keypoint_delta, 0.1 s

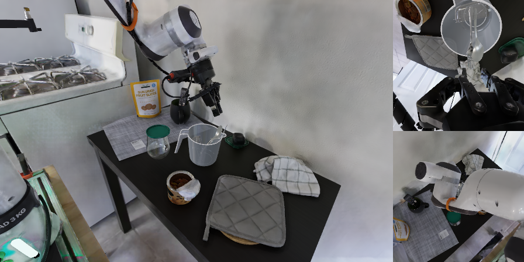R 83 306 597, 40 84 -37, 36 23 90, 36. Camera 507, 2 54 84, 100 -3 0

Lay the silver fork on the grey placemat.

R513514502496495490501500497
